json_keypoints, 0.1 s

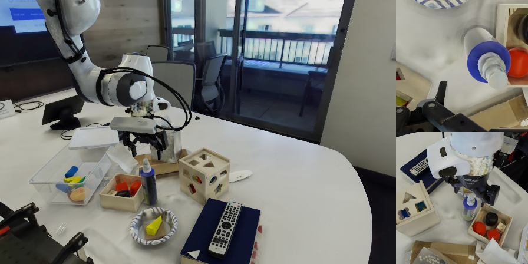R 546 -21 188, 0 0 -100, -31 95 0, 88. Camera -1 -543 642, 78 45 -44, 50 -87 -1
{"arm": {"points": [545.7, -21.1, 308.4, 562.3, -72.0, 188.1, 528.7, 30.6, 188.6]}}

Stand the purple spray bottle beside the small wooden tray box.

{"arm": {"points": [515.1, -27.2, 380.7, 532.2, -78.4, 260.7, 498.3, 24.0, 260.7]}}
